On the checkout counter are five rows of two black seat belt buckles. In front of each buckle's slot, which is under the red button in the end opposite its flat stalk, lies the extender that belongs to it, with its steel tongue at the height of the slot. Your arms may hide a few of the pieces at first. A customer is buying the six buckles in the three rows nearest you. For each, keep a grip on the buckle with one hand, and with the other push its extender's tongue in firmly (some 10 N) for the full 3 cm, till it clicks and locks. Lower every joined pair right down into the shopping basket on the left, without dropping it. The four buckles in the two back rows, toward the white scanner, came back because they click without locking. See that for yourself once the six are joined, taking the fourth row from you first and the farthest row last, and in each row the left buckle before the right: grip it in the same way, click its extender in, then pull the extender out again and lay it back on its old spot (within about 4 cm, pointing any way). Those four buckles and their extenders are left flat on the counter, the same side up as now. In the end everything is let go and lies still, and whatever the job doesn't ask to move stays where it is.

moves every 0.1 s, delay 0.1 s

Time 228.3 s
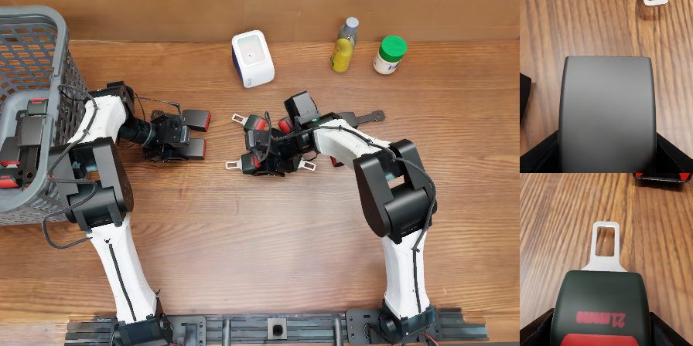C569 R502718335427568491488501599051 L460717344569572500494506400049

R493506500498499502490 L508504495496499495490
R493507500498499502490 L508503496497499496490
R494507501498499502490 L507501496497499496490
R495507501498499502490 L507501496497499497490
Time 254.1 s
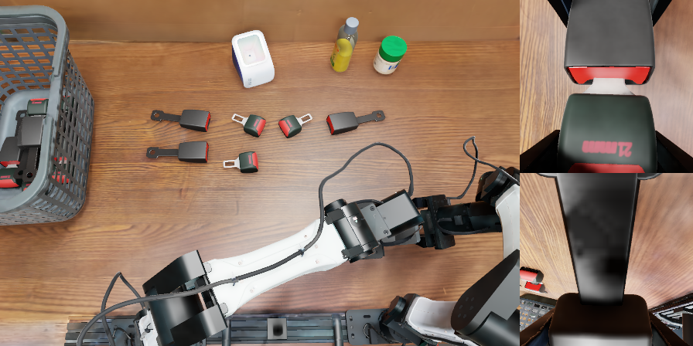C569 R579693290434575507513520403049 L559686287535590526509524403051

R537517496497497479490 L472500511505495511490
R541517497497497477490 L469500512505494512490
R541517497497497477490 L469500513505494511490
R536512496496499480490 L476496515506495508490
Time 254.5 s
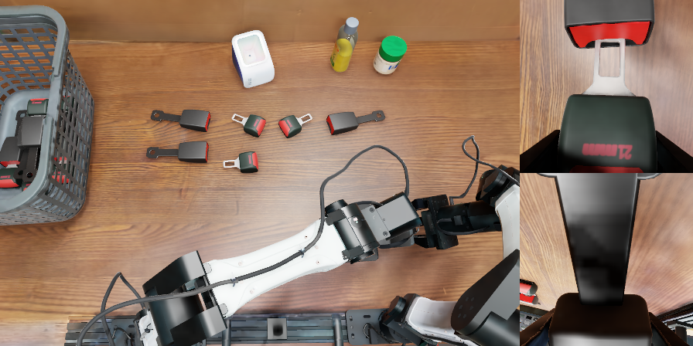C569 R583696290441581506517519403049 L554688287528593525508524403051

R530507497497499484490 L482493513506496505490
R530506500498500485490 L483493510505497505490
R530505501499500485490 L484493510504497504490
R531504502499500485490 L483492509504497504490
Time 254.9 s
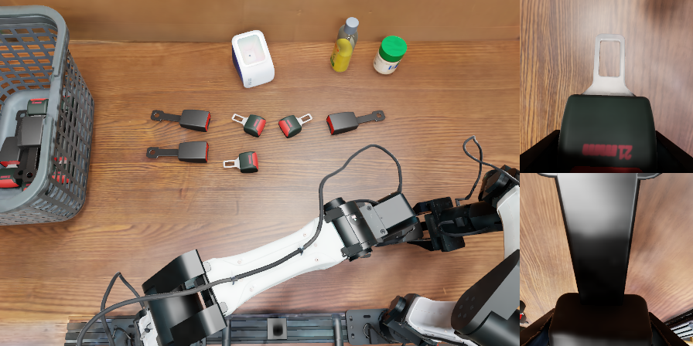C569 R587698289448585503520515403049 L551688289522593529509527404051

R531504502499500486490 L483492509504497503490
R530503502500500486490 L484492508504497503490
R527502503500500487490 L486491508504497502490
R524501503500500489490 L489488507504498501490
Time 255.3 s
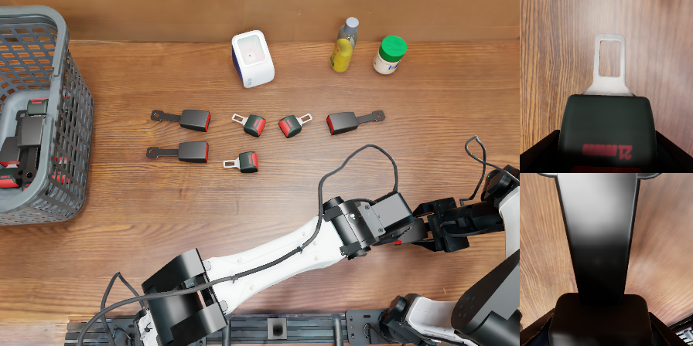C569 R589699288452588502520513403049 L549689289519594530509528405051

R523501503500500490490 L489489507503498501490
R522500503500500490490 L490489506503498501490
R522500503500500490490 L490489506503498501490
R518501502500500491490 L493489505503499500490
